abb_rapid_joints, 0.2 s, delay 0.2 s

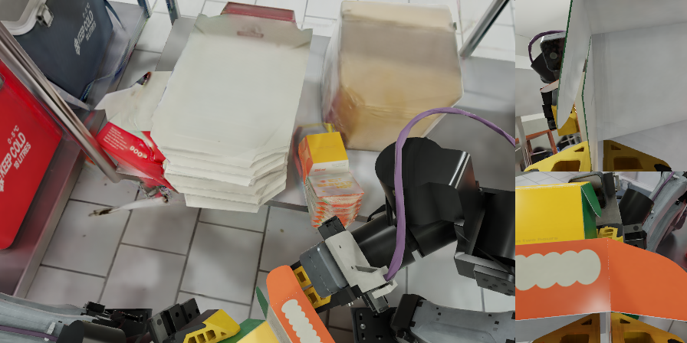R joints 60 69 103 -67 -50 -33, 15 -54 455, -39 85 -36, 89 45 10, 1. L joints -105 61 31 70 -20 37, -26 14 426, 14 -79 60, -87 -38 -30, 1. Camera -34 -18 875, 43 0 -90, -1 -100 0
T_ROB_R: MoveAbsJ [59.9,68.9,102.7,-67.4,-49.8,-33.1], vmax, fine, tool0;
T_ROB_R: g_MoveTo 1.5;
T_ROB_L: MoveAbsJ [-104.8,61.4,30.5,69.9,-19.7,37.3], vmax, fine, tool0;
T_ROB_L: g_MoveTo 1.5;

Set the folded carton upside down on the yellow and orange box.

T_ROB_R: MoveAbsJ [59.8,68.9,102.7,-68.2,-50.0,-33.0], vmax, fine, tool0;
T_ROB_R: g_MoveTo 0.0;
T_ROB_L: MoveAbsJ [-104.9,61.4,30.4,69.6,-19.7,37.2], vmax, fine, tool0;
T_ROB_L: g_MoveTo 0.2;
